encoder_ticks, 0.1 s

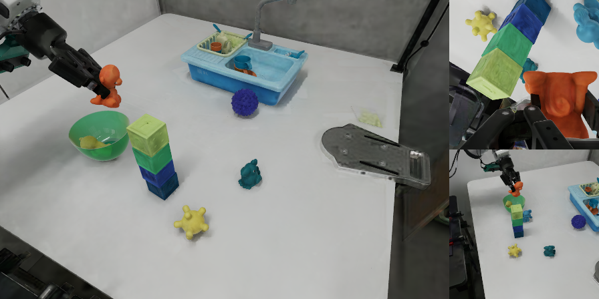R joints 64 31 -44 -124 -30 133 97, 541 57 233, 14 -68 -72, 79 51 -33, 44. Camera 214 -369 556, 63 29 -72, 43 -90 1
2781,2402,1543,636,1702,3564,3155,44

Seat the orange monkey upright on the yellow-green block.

2831,2419,1483,632,1677,3506,3307,4
